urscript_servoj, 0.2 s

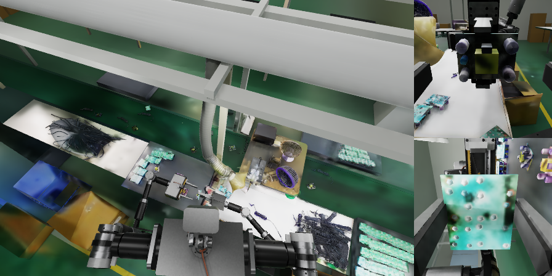R joints 102 -72 -133 -95 104 30 7, 338 40 176, 32 95 -4, -1 -4 -100, 41. L joints -94 -93 98 -96 -91 99 80, 351 89 176, -31 -95 4, -95 31 0, 74. Camera -94 -28 1434, 57 3 -82, 5 -100 0
servoj([1.7843, -1.2546, -2.3161, -1.6639, 1.8159, 0.5213, 0.1281]) # right
rq_move(127) # right
servoj([-1.6341, -1.6308, 1.7130, -1.6671, -1.5853, 1.7352, 1.3964]) # left
rq_move(26) # left

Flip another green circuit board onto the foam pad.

rq_move(161) # right
servoj([-1.6228, -1.6579, 1.7421, -1.6779, -1.5569, 1.7128, 1.3917]) # left
rq_move(36) # left
